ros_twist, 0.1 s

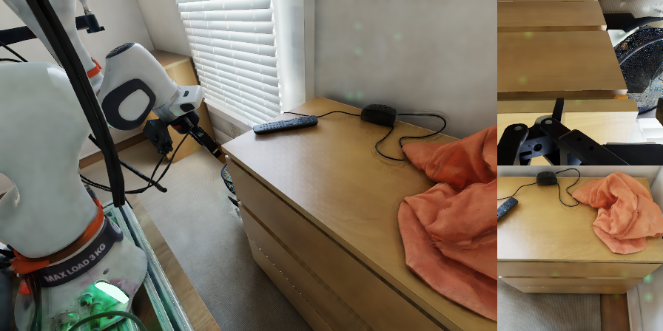R 350 196 33, 36 -1 -93, 4 100 1, 88. Camera 123 -396 432, 40 68 -61, 79 -60 -16

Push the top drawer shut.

finished: true
